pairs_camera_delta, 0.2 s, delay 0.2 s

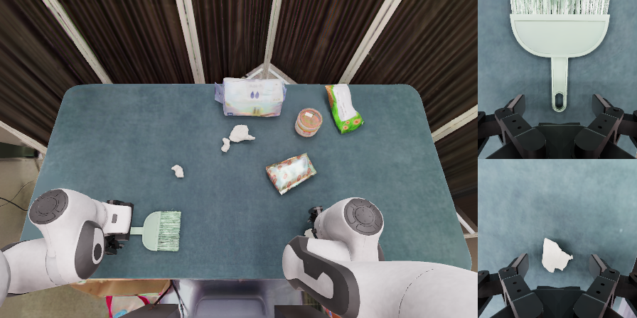R 228 228 767, 1 38 92, 15 91 -38, 75. L -352 213 776, 0 38 92, 2 92 -38, 84. Camera 833, 1 -38 -93

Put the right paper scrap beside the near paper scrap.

R: position x=-2 y=+3 z=+13 rotation rx=+0.1 ry=-0.7 rz=+0.6 grip=-1 | L: position x=-55 y=-38 z=-93 rotation rx=+0.3 ry=+0.1 rz=+0.5 grip=+1
